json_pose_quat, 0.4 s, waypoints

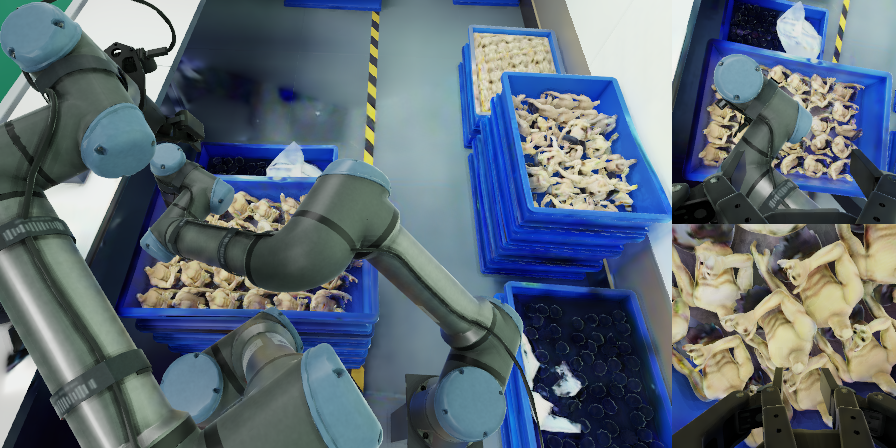R 463 439 599, 3 17 -98, -80 59 8, 35. L 367 301 1031, 29 -7 -95, 18 -98 13, 87. Camera -92 -14 1600, 50 2 -87, 5 -100 0
{"right": {"position": [0.463, 0.439, 0.599], "rotation": [0.053, -0.447, 0.890, 0.071], "gripper": 0.035}, "left": {"position": [0.367, 0.301, 1.031], "rotation": [0.050, 0.984, 0.098, 0.143], "gripper": 0.087}}

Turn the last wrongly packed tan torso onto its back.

{"right": {"position": [0.463, 0.433, 0.683], "rotation": [0.053, -0.447, 0.890, 0.074], "gripper": 0.088}, "left": {"rotation": [0.051, 0.983, 0.099, 0.143]}}
